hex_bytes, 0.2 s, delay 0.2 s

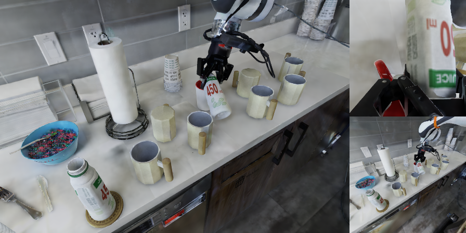R 106 384 604, -25 90 -35, -87 -37 -32, 55. Camera 521, -3 65 76, 100 5 0

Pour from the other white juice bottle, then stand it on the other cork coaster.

7D07FB7CF8AE6507D5D36
